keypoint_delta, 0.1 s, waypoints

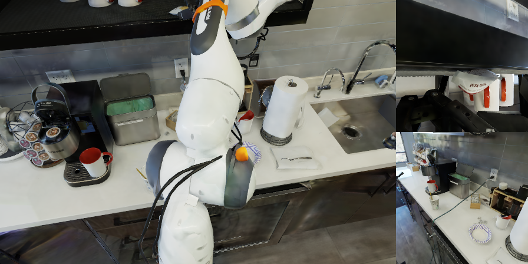R -33 336 860, -67 42 61, -69 -3 -73, 87. Camera 1008, -1 73 69, 100 1 0

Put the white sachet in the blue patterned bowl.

R481503526506495507498501501
